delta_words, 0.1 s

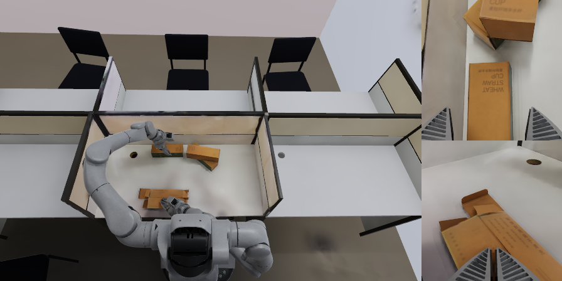R -249 1395 428, -66 61 44, 55 0 83, 4. L -228 1326 763, 25 94 21, 2 21 -98, 93. Camera 1434, 2 85 52, 100 -3 0

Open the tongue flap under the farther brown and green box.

R right 1 down 13 near 4 tipaway 0 open 1 L tipaway 0 open 1
